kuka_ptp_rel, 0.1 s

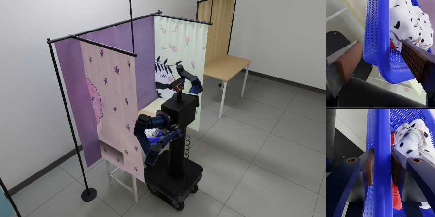R joints -17 50 -140 30 40 1, 121 -19 145, 8 73 -67, 70 44 56, 17. L joints -14 -78 125 128 -65 30, 46 147 155, 76 -20 -62, 44 -55 71, 54. Camera -1039 1511 1625, 51 -66 -55, -79 -61 0

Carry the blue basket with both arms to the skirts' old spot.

R: GRIP(0.0)
L: PTP_REL {A1 -0.10, A2 0.11, A3 0.03, A4 -0.03, A5 -0.05, A6 -0.13}
L: GRIP(55.0)
